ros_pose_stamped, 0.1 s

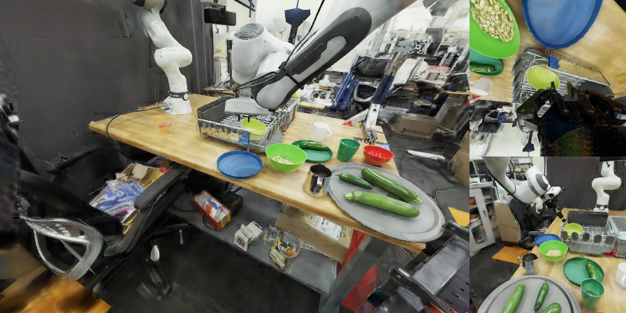R 808 173 168, 46 -26 -85, 53 84 3, 34. Camera 197 529 436, 75 -39 -54, -45 -89 2
pose: {position: {x: 0.8081, y: 0.1727, z: 0.1681}, orientation: {x: 0.272, y: 0.922, z: -0.061, w: 0.270}}
gripper: {position: 0.0343}

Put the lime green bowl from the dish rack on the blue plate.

pose: {position: {x: 0.8223, y: 0.1723, z: 0.1729}, orientation: {x: 0.273, y: 0.916, z: -0.068, w: 0.286}}
gripper: {position: 0.0341}
